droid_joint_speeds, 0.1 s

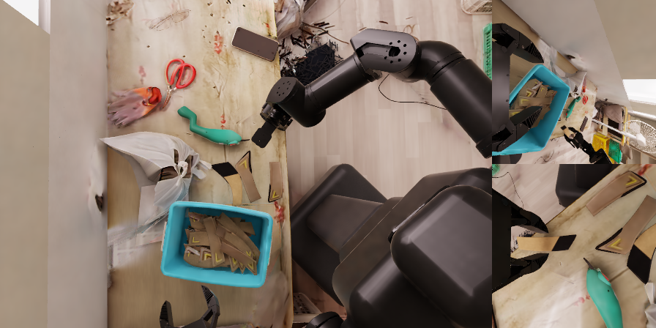R joints -74 -17 119 -80 -33 44 32, 410 -84 17, 0 3 -100, 99 17 0, 49. L joints 38 9 58 -140 6 41 -70, 256 440 293, 74 -30 -59, -38 -93 0, 94. Camera 338 124 1190, 3 -3 -100, -72 -70 0

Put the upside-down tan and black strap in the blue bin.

[0.01, 0.02, 0.01, 0.05, 0.01, -0.03, 0.01, 0.47, 0.00, 0.00, 0.00, 0.00, 0.00, 0.00, 0.00, 0.00]
